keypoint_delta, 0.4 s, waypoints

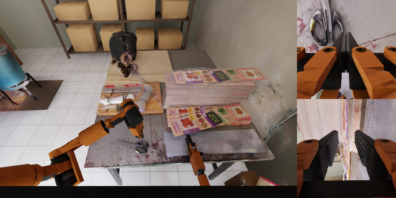R 235 777 394, -10 12 99, 2 99 -12, 26. L -41 749 396, 13 99 10, 23 -12 97, 0. Base. Camera 834, 0 74 68, 100 0 0

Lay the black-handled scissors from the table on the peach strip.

R517468500491536500496542483 L460519496477505486474502477 B500500500
